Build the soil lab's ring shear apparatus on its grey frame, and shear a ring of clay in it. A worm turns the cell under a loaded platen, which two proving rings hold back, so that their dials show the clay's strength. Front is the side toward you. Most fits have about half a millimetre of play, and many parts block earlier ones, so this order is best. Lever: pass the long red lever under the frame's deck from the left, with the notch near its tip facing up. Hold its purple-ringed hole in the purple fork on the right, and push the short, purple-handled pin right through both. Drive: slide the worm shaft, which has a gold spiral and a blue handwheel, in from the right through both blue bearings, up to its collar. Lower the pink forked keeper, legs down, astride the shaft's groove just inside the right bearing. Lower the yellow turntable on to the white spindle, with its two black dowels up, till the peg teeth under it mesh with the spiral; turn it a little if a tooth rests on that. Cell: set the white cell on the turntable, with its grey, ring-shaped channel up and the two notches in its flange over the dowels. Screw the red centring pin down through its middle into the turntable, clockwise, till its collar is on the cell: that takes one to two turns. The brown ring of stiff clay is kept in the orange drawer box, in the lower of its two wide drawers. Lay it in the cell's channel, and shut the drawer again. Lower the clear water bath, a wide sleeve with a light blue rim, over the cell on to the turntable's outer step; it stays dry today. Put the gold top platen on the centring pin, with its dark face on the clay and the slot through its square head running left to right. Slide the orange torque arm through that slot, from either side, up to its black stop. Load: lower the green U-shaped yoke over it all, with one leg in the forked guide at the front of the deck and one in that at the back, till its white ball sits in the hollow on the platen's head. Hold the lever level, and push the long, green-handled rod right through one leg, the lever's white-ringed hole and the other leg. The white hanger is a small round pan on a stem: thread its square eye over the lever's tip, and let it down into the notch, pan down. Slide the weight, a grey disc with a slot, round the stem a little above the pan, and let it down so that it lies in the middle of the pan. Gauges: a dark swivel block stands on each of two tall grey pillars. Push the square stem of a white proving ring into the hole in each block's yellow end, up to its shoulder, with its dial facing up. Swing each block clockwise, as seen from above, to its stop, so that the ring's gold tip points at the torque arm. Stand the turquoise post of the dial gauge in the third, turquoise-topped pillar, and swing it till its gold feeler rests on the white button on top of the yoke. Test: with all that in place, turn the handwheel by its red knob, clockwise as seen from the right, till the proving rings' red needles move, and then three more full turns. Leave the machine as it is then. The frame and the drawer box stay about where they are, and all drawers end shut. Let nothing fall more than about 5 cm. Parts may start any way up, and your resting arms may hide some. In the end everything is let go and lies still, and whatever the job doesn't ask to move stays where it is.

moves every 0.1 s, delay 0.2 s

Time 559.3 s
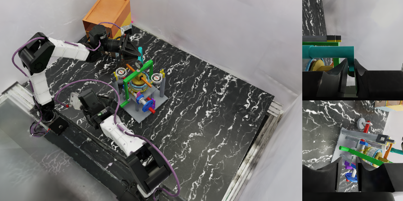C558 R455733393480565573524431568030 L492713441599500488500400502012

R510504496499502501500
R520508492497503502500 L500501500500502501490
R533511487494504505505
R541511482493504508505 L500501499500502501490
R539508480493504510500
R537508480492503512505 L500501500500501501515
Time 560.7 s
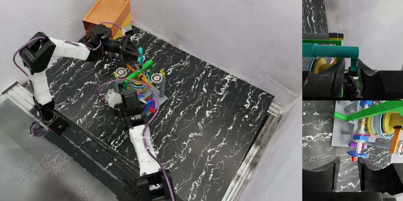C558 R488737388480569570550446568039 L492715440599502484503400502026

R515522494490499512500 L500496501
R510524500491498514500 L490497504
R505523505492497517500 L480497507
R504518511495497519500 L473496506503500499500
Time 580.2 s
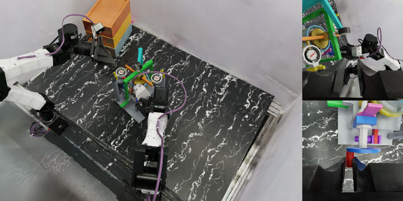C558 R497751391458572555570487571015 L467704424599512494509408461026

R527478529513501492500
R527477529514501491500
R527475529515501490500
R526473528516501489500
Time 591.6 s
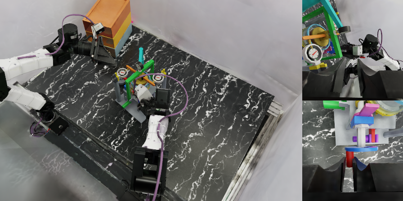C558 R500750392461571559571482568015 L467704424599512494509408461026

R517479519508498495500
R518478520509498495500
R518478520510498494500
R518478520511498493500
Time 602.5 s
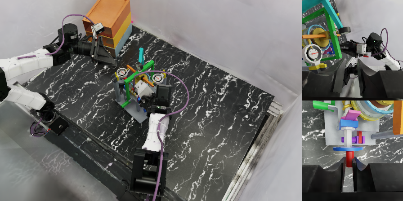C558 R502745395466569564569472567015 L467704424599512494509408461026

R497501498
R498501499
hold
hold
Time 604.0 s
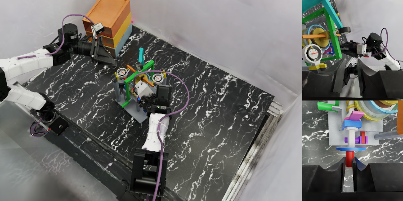C558 R501745394463569562569476568015 L467704424599512494509408461026

R511501516
R512503517502499498500
R512506517502499498500
R512509517502499497500
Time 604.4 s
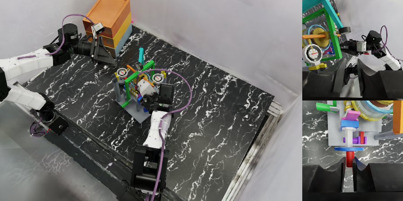C558 R503745395461569561570478568015 L467704424599512494509408461026

R510512515502499497500
R509514514502499497500
R507516513501499497500
R506519512
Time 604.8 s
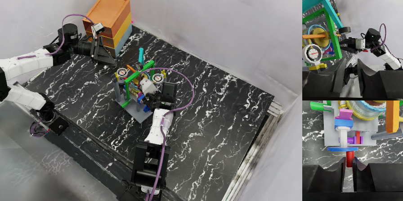C558 R505746398462568562570478568015 L467704424599512494509408461026

R505521510
R504522507
R502523505
R501524504
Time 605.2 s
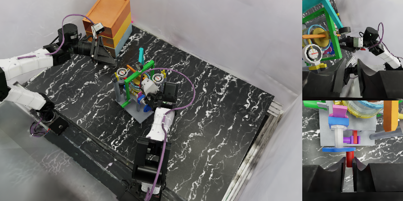C558 R507748399462568562570477568015 L467704424599512494509408461026

R499525502
R497526500
R495527497
R493527495
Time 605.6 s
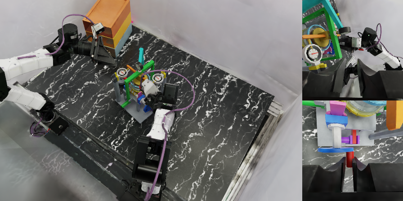C558 R507750400463567564570474567015 L467704424599512494509408461026

R491526493
R489524491496499500500
R488522491496499500500
R487521489496499501500
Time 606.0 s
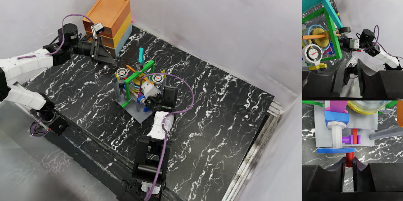C558 R507752400464566566569472566015 L467704424599512494509408461026

R485519487495499501500
R485517487495499501500
R486517487494499502500
R486517487494499503500
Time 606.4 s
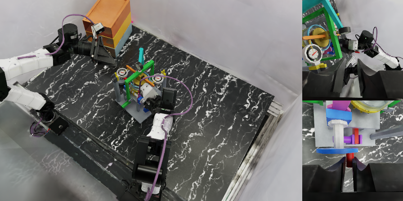C558 R507754400465566567569470566015 L467704424599512494509408461026

R486517487493499503500
R486517487493499503500
R485517487493499503500
R486517487493499504500
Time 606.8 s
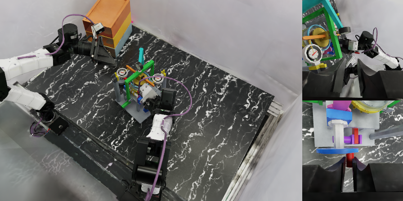C558 R507754400466566567569469565015 L467704424599512494509408461026

R488514489494498504500
R492508493496498503500
R497504497
R498504498
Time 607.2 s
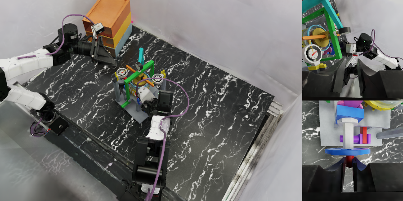C558 R504757397465568564570473566015 L467704424599512494509408461026

R498503498
R498503498
R498503498
R499503499
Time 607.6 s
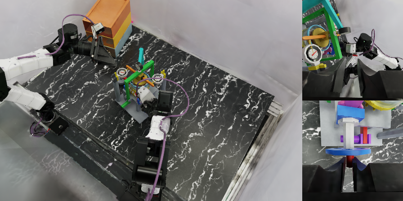C558 R504757397465568564570474567015 L467704424599512494509408461026

R499503499
R499502499
R499503499
R499502500
R499502500
R499502500
R499502500
R499502500
R499502500
R499502500
R496503498
R493503497
R491503494
R489503492
R487502490
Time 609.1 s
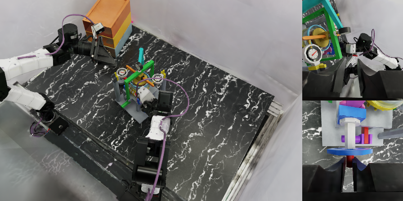C558 R503757397464568564570474567015 L467704424599512494509408461026

R485500488
R486498489
R487496489
R488494489
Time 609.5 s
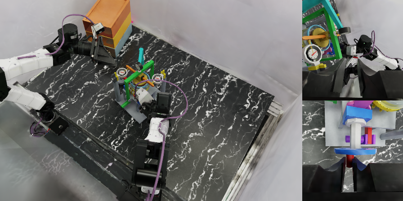C558 R502757395463568564569474567015 L467704424599512494509408461026

R488493490
R489491490
R490489491
R492487492
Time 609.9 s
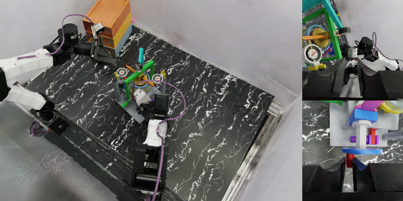C558 R499756393463568563569475568015 L467704424599512494509408461026

R493485493
R495484494
R496482495
R497480497
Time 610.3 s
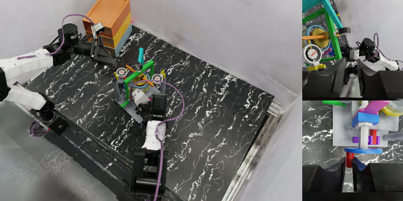C558 R498755392463568563569475568015 L467704424599512494509408461026

R499478499
R501478500
R502476501
R504476503
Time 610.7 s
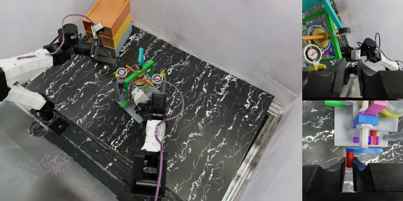C558 R497753391462569562569476568015 L467704424599512494509408461026

R506475505
R508475508503500498500
R511476510503500498500
R512477511504501498500
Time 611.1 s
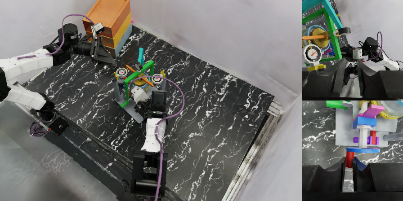C558 R497751391462570560569478569015 L467704424599512494509408461026

R514478513505501497500
R515478514506501496500
R517478516507501495500
R518478518508501494500
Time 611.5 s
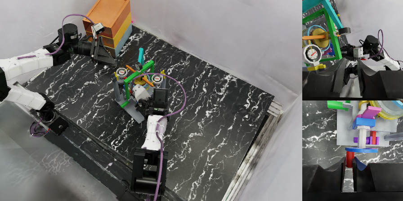C558 R497750391459571558569483570015 L467704424599512494509408461026

R518478519509501493500
R518479519510501493500
R517478518510501492500
R518478518511501492500
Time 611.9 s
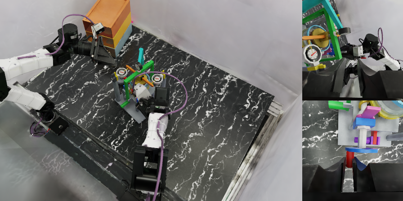C558 R497750391457571556569486571015 L467704424599512494509408461026

R517478518511501492500
R517478518511501492500
R516479518510501492500
R516481518510502493500
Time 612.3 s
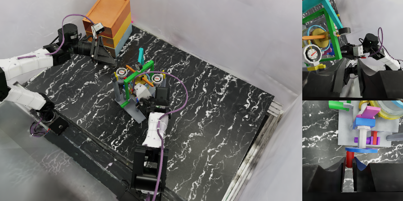C558 R497749391457571555569486571015 L467704424599512494509408461026

R514484516509502493500
R512488515508503494500
R510491513507503495500
R509492512507503495500
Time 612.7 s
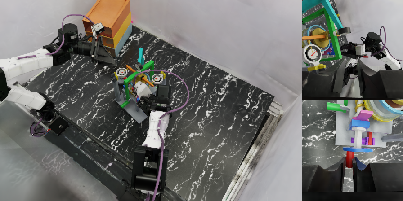C558 R499747392457571556568483572015 L467704424599512494509408461026

R508492512507503496500
R507492511506502496500
R504497506503502499500
R499499501
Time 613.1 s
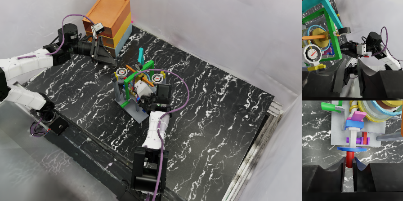C558 R501745394461570560568477570015 L467704424599512494509408461026

R498499501
R498499501
R498499501
R498499501
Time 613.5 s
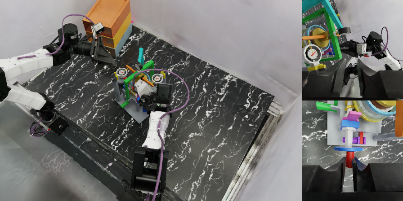C558 R502745395463570561568475569015 L467704424599512494509408461026

R498499500
R498499500
R498499500
R498499501
R498499500
R500499503
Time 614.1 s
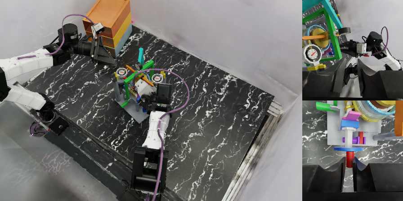C558 R502745395463570562569476569015 L467704424599512494509408461026

R502498505502500500500
R504499508
R506500509
R507502510
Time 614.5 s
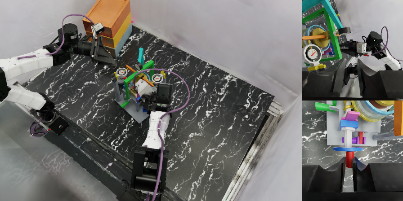C558 R502745396463569562569476568015 L467704424599512494509408461026

R507504510
R506506509
R506507509
R505509508
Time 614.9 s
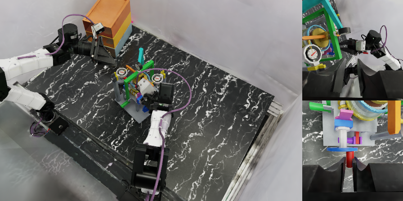C558 R504745398464568564570475567015 L467704424599512494509408461026

R504511508
R503512506
R503514506
R501516505
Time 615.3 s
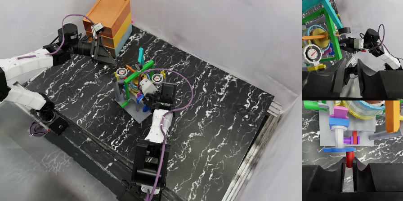C558 R505747399463568564570475567015 L467704424599512494509408461026

R501518504
R499520503
R498523501
R496525499
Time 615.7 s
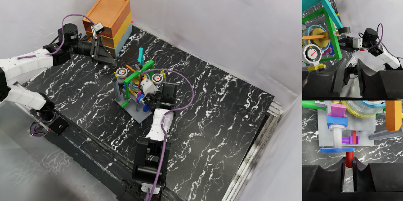C558 R506748400463568564570475567015 L467704424599512494509408461026

R495526497498498499500
R493527494497498499500
R492527492496498500500
R490528489495499500500
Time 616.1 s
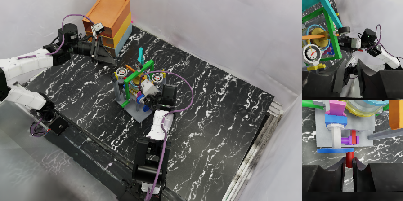C558 R507750401464566566570473566015 L467704424599512494509408461026

R488528487494499500500
R488526487494499500500
R486525485493499500500
R484525483492499501500
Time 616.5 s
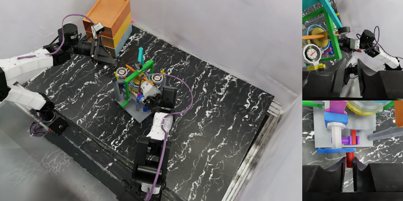C558 R507752401464564568570470565015 L467704424599512494509408461026

R484525482491499501500
R482525480490498502500
R480526478490498503500
R479525477489498503500
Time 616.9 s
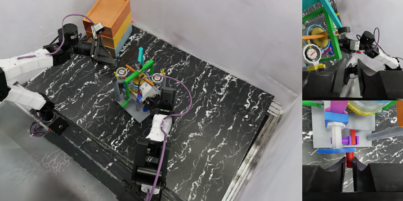C558 R507752401466563570570467564015 L467704424599512494509408461026

R479525477489498504500
R479526477488498504500
R479526477488498505500
R479526477487498505500
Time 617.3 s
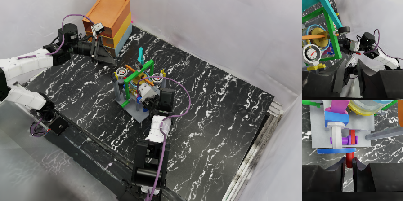C558 R507752401468563571569465563015 L467704424599512494509408461026

R479526477487497506500
R479526477487497506500
R479526477487497506500
R479526477487497506500
R479526477487497506500
R479526477487497506500
R479525477487497506500
R479526477487497506500
R479525478487497506500
R500500500500500500500
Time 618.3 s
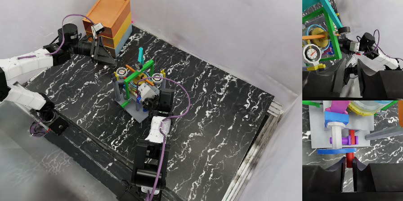C558 R507752401469563572569464562015 L467704424599512494509408461026

hold
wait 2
R499501499500500500524
R499501499500500500524
R499502498499500500520
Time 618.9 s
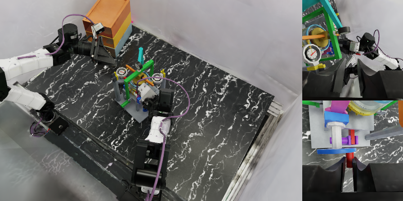C558 R507752401469562572569463562017 L467704424599512494509408461026

R498511489493500501500
R498512488492500501500
R499512488492500501500
R499512488492500501500
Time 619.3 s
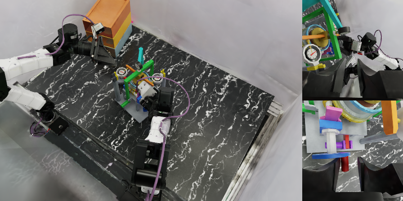C558 R507749404469558575569459560039 L467704424599512494509408461026

R499502483493500500500
R498492479493500500500
R498478475495500500500
R499468475497500500500
R500467474496500500500
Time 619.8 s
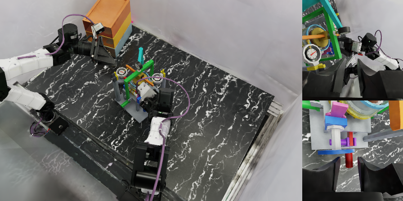C558 R506748401468560573569462561039 L467704424599512494509408461026

R500470473495500500500
R499479474493500500500
R500485475493500500500
R501496481493500500500
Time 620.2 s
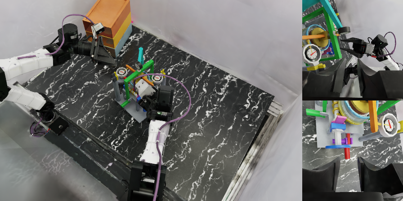C558 R505735396469558575569460560039 L467704424599512494509408461026

R502503486493500500500
R503507491494500500500
R503507493495500500500
R503505496497500500500
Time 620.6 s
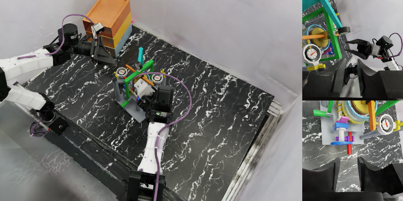C558 R504731392468560574569461561039 L467704424599512494509408461026

R504504496
R504503497
R503502498
R501501500
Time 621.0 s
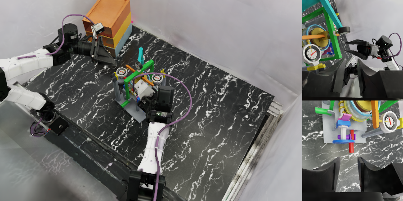C558 R505732391468562572569463562039 L467704424599512494509408461026

hold
hold
R499502501
R500502501
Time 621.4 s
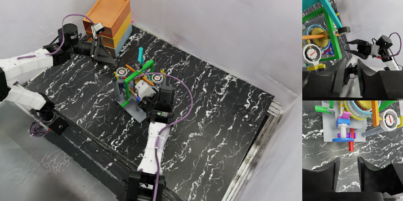C558 R505732390468562572569463562039 L467704424599512494509408461026

R500502501
hold
hold
hold
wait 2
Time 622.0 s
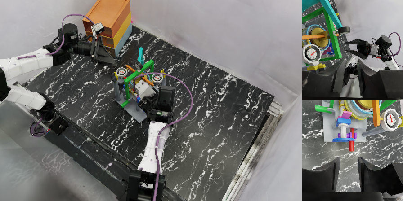C558 R505732390468562571569464562039 L467704424599512494509408461026

hold
hold
hold
hold
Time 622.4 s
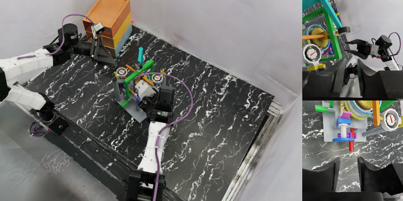C558 R505732390468562571569464562039 L467704424599512494509408461026

hold
hold
hold
hold
